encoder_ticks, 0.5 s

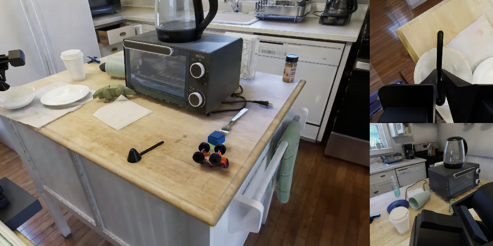R joints 56 123 109 -53 1 1, 283 422 104, 22 31 -93, 82 -58 0, 5. Camera -68 -550 405, 71 46 -53, 52 -85 -4
2689,3451,3284,1445,2055,2064,5

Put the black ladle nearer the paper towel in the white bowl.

2688,3459,3232,1506,2051,2063,0
